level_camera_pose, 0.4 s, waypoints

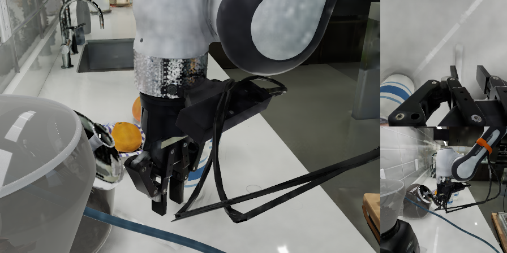R -31 335 494, -4 100 3, -64 0 -77, 32. Camera 413, 0 41 91, 100 0 0
R492584373496600503436500423032

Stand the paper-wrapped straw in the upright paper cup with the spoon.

R492601374491599507437499422032
